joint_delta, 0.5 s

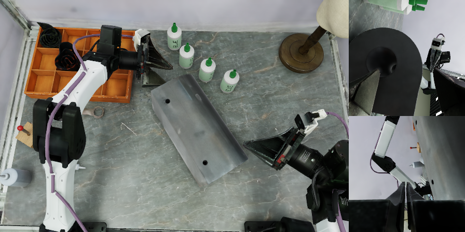R joints -12 47 27 -3 -61 70, 235 -186 236, 61 77 -19, -12 -15 -98, 0. L joints -12 143 113 -20 73 -49, 479 30 124, -1 -98 -22, 14 -22 97, 84. Camera 116 2 866, 29 0 -96, -1 -100 0

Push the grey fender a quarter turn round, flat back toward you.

R500523479439395523500 L500499500500500500501
